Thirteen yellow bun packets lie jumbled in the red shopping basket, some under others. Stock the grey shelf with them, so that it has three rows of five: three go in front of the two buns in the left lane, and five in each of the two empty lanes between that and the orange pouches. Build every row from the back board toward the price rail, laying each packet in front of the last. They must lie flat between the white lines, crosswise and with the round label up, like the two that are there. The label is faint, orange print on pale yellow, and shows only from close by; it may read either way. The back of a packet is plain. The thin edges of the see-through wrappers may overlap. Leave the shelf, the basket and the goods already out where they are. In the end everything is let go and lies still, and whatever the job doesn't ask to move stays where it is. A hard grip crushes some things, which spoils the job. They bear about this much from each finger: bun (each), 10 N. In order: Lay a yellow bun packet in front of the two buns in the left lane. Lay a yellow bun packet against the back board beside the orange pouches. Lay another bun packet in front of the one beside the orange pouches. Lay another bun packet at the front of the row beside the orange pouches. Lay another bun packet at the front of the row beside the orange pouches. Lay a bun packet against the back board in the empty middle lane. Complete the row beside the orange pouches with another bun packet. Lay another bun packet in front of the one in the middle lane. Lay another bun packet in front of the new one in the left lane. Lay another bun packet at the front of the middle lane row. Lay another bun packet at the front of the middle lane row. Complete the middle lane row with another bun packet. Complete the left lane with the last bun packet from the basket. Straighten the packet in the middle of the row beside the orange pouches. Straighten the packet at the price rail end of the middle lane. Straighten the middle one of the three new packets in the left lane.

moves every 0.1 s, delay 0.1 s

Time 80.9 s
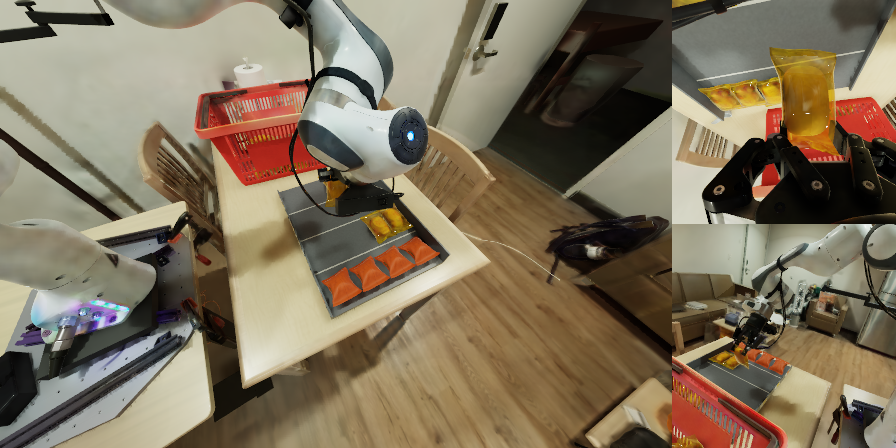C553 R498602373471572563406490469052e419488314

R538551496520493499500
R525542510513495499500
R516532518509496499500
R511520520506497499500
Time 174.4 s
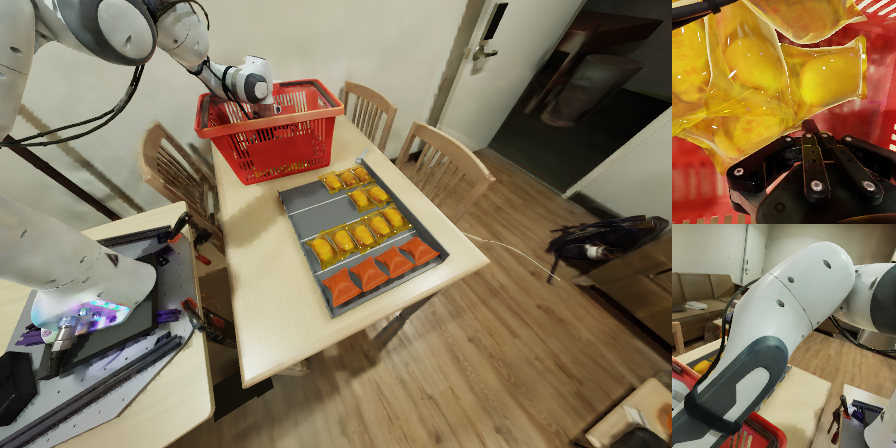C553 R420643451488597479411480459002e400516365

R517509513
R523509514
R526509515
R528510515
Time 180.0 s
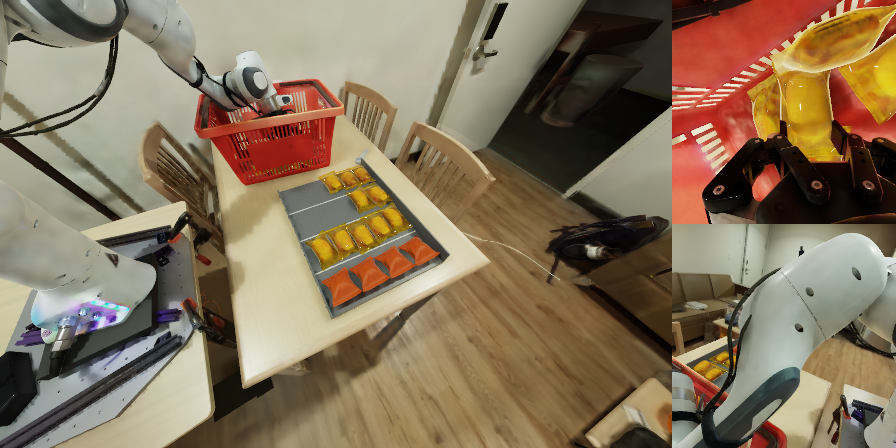C553 R451637452530594482406533512052e389514368

R488459508499500501500
R487436504497498502500
R487418499495496503500
R488405495494493504500
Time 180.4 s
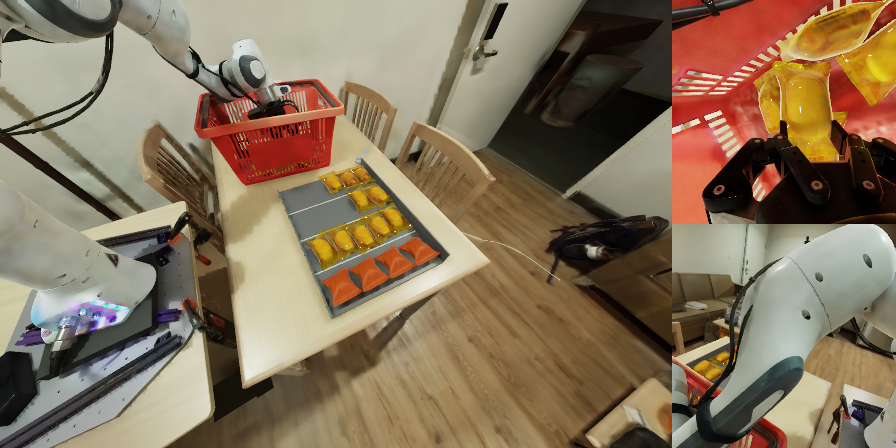C553 R450627456531594483406533512052e388511367

R489400492493492505500
R489400491493491506500
R489403491493491506500
R489434492495493506500
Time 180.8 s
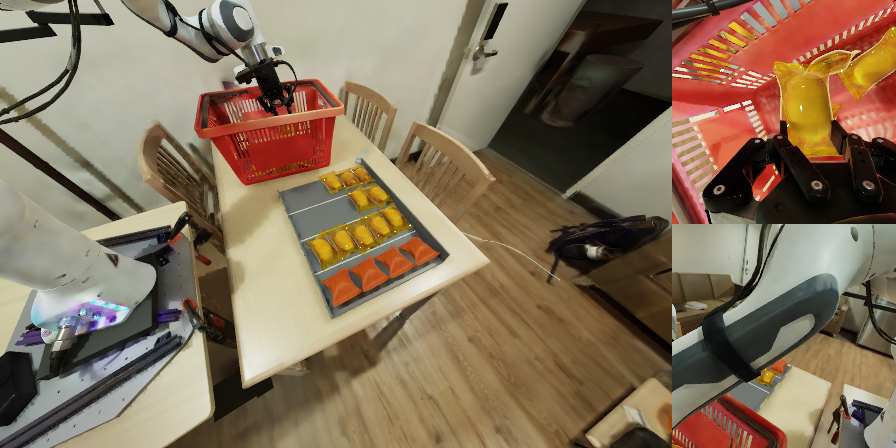C553 R449599456531593480406533505052e386501362

R489463493496495506500
R490489494497496505500
R491502495497497505500
R491503495498498505500
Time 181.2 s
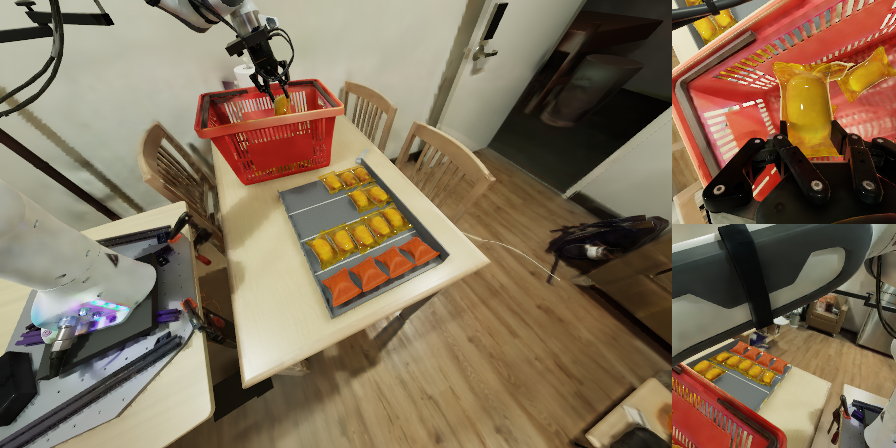C553 R449585455531593479405532501052e385497359

R492502495498498505500
R493501497499498504500
R495500498499499503500
R496499499
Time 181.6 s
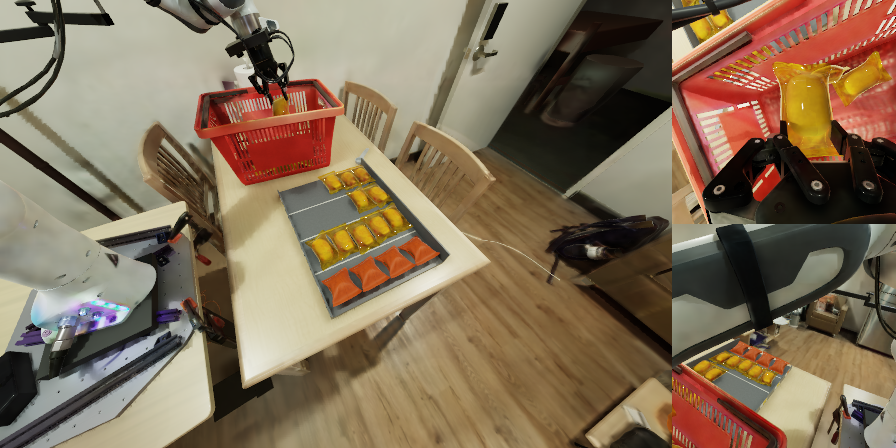C553 R447586455529593478404529499052e386497359

R498498499
R499497500
R500497500
R500497500
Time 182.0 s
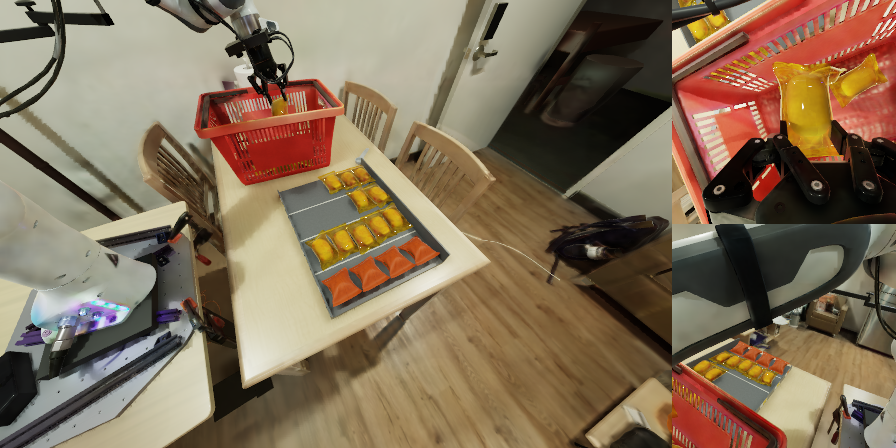C553 R447586454527594477404528499052e386497359

R500498500
hold
hold
hold
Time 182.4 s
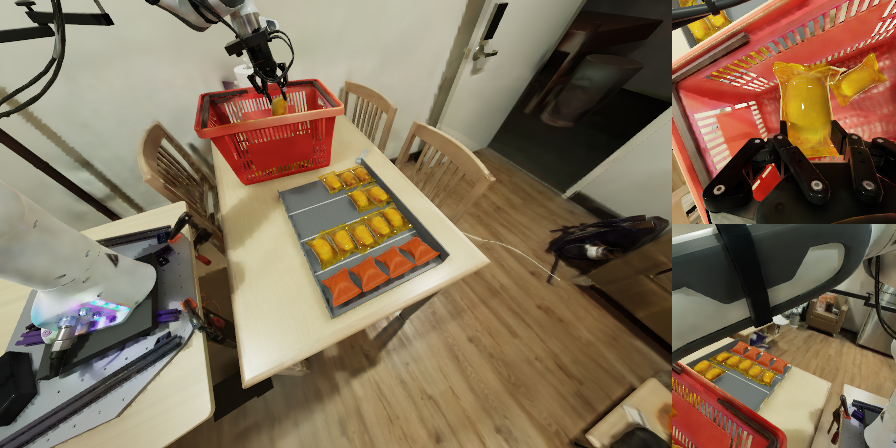C553 R447586454527594478404528499052e386497359

hold
R500491498502499501500
R501483497504498503500
R502465495508496506500
R502450492511494508500
R509439477517491512500
R515434463521489514500
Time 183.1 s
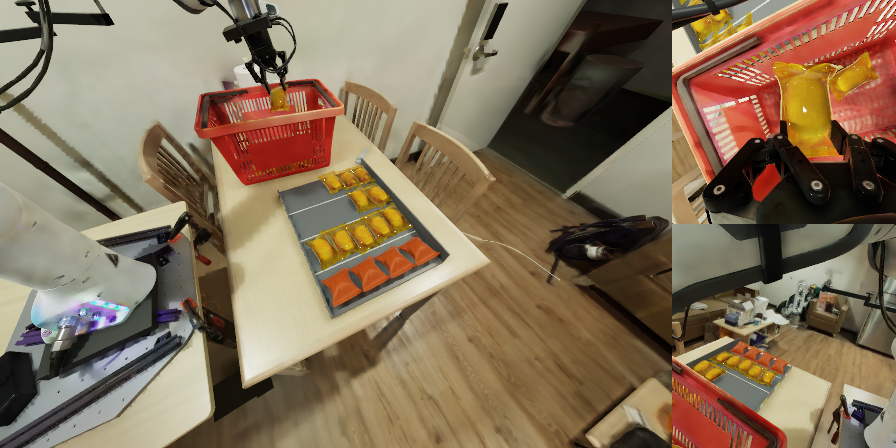C553 R447578455523596483403523498052e386494356

R525449440524487515500
R531464422525487514500
R534488411526487513500
R534504408526488512500
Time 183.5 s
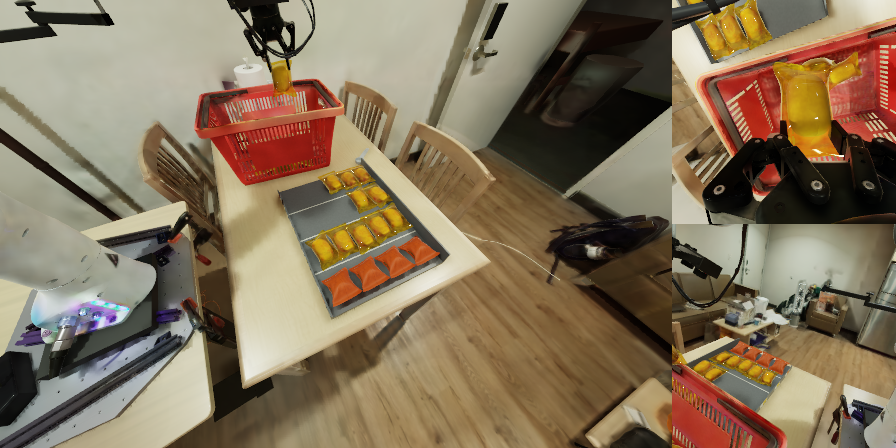C553 R457557441506599510401507489052e388479335

R532529416528488511500
R531547425530488511500
R526570447530489509500
R522586467528490507500
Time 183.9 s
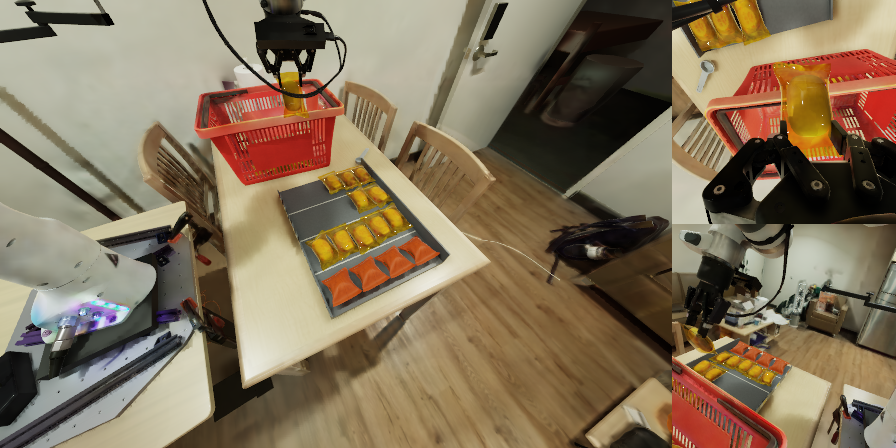C553 R467560420489593535403497477052e387472319

R517597486526491505500
R516603499524492504500
R517606505522493504500
R517606507521493504500
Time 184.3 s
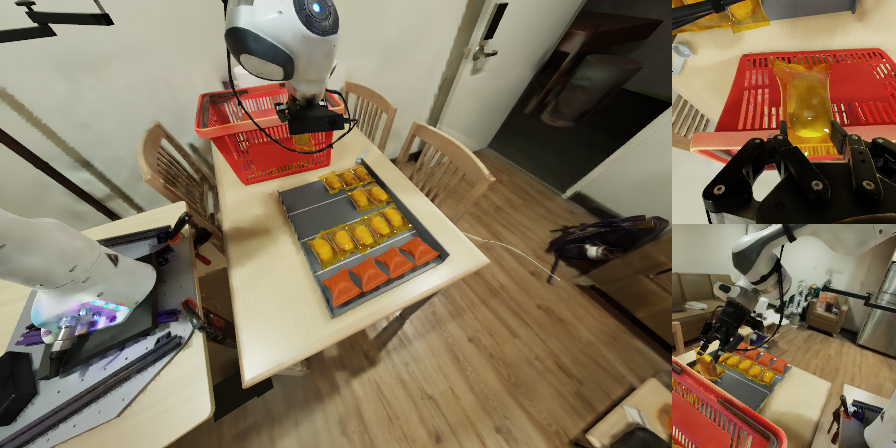C553 R470586412474574562407496465052e398477322

R515595508517495503500
R515584509513496502500
R513565510508498501500
R510550510504499500500
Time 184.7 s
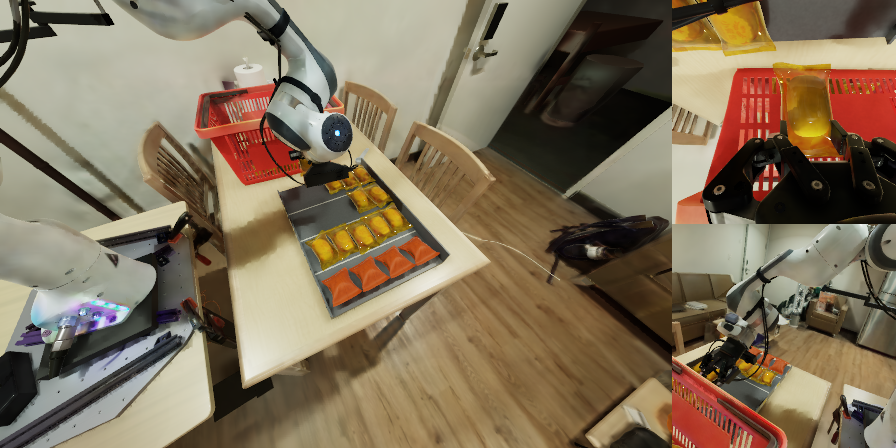C553 R472613413467561572409499459052e414490329

R508536508
R506529506
R506521503
R506517500
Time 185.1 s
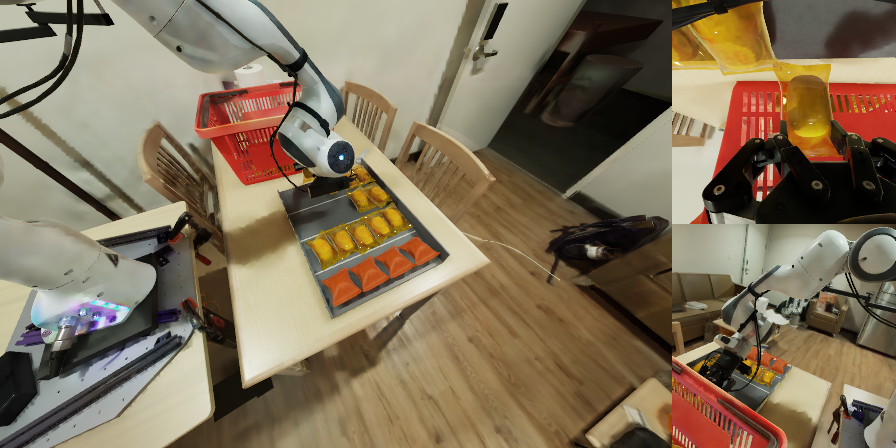C553 R472622416466558574409500458052e420498332

R506514498
R506513497
R507513493
R508513490
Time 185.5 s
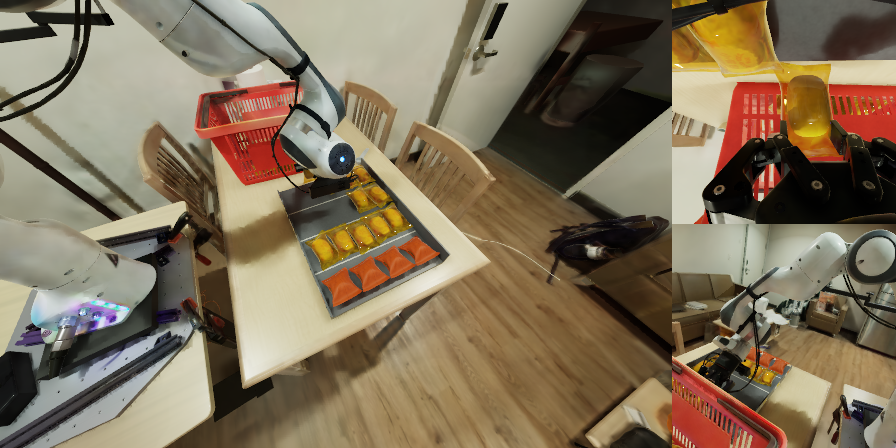C553 R473623416466558574409500458052e421499332

R508512487
R509510486
R508512483497500499500
R508513481496499499500
